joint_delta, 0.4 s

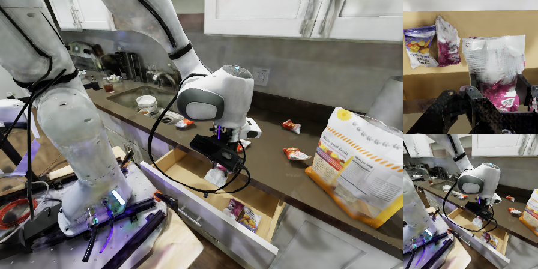R joints -3 -4 -36 -156 7 150 -55, 313 -239 54, 3 9 -100, -18 98 8, 50. Camera -8 -485 481, 56 60 -57, 73 -68 0

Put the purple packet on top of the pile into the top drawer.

R501685579522852593271461
